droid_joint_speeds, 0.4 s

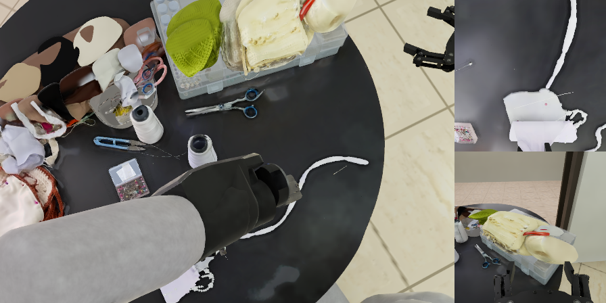R joints -29 26 59 -116 27 31 62, 358 -425 247, 89 37 -26, 38 -92 1, 70. L joints -116 -9 134 -103 -104 66 -2, 306 67 65, 13 43 -89, -99 13 -8, 30. Camera 178 61 943, 25 -16 -96, -54 -84 0

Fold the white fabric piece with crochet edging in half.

[0.00, 0.00, 0.00, 0.00, 0.00, 0.00, 0.00, 0.00, 0.02, 0.00, 0.01, 0.02, 0.02, 0.00, -0.01, 0.61]
